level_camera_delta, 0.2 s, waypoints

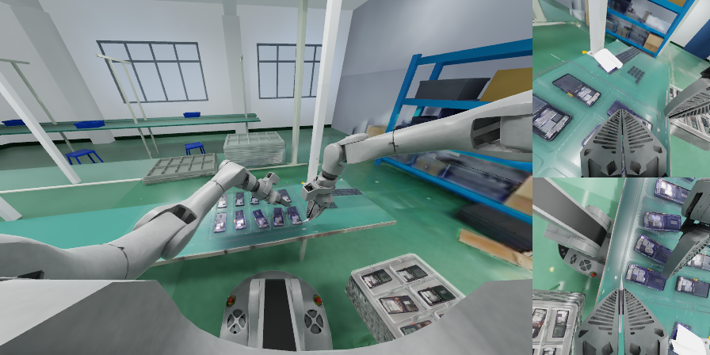R 196 524 522, -14 98 10, -41 -15 90, 7. L 108 536 617, 68 69 25, 58 -30 -76, 0. Base. Camera 586, -1 50 86, 100 2 0

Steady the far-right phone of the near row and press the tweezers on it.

R491497513510493493493 L513511501500500500500 B500500500
